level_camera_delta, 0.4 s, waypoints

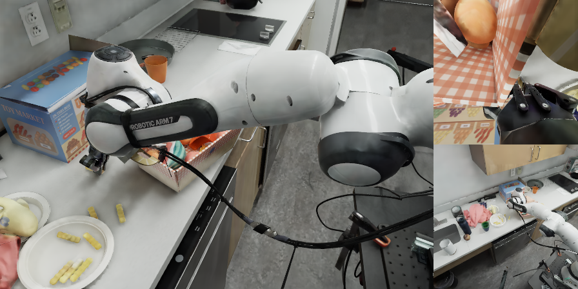R -298 606 619, -31 95 8, -37 -5 -93, 11. Camera 819, 0 65 76, 100 0 0

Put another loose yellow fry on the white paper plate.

R510463494505499499489
